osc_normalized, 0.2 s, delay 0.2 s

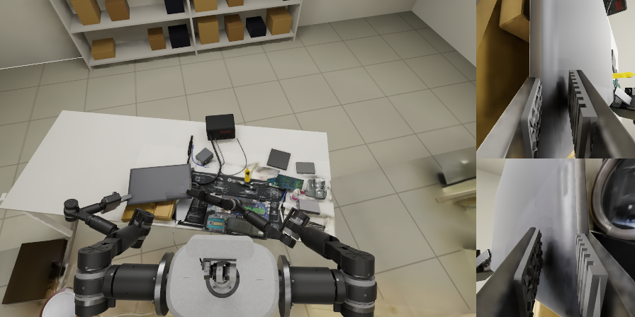R 526 246 81, 43 80 -42, 7 -49 -87, 18. L 482 577 103, 58 -65 -48, 7 -55 83, 15. Camera -108 -47 1428, 54 1 -84, 2 -100 0

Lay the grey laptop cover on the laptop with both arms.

[-0.023, -0.047, 0.050, -0.003, 0.006, 0.026, 0.92, -0.020, -0.042, 0.009, -0.035, 0.006, -0.026, 1.00]
